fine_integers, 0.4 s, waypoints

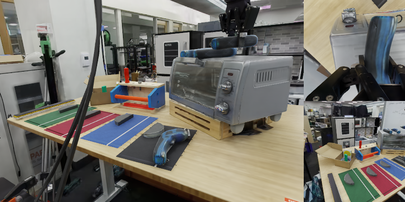R 632 -301 300, 2 0 -100, 65 76 1, 34. Camera -16 -410 305, 81 52 -28, 53 -85 -5
63177,-30104,29962,10889,29314,66,3413

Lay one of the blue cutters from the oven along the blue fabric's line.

49562,-18766,30865,8530,30272,-10,2
